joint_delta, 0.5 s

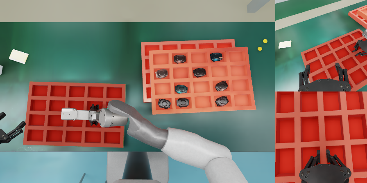R joints 30 1 -71 -81 1 52 33, 268 213 33, 1 55 -84, 100 -2 0, 17. L joints 46 18 -60 -119 -13 28 -69, 251 436 198, 74 -30 -60, -38 -93 0, 72. Camera 293 -3 735, 11 0 -99, 1 -100 0

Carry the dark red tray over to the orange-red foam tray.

R514508506462505536513483
